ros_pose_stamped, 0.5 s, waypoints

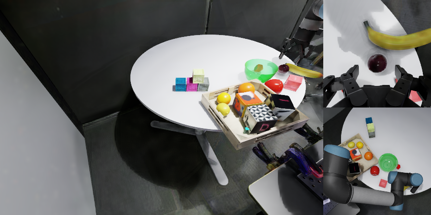R 561 -361 75, -3 17 -98, -99 -17 0, 73. Camera 126 542 548, 66 -23 -71, -41 -91 -8
pose: {position: {x: 0.5605, y: -0.3613, z: 0.0754}, orientation: {x: -0.763, y: 0.641, z: 0.067, w: 0.057}}
gripper: {position: 0.0727}

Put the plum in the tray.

pose: {position: {x: 0.5588, y: -0.3510, z: 0.0238}, orientation: {x: -0.763, y: 0.641, z: 0.067, w: 0.057}}
gripper: {position: 0.0728}
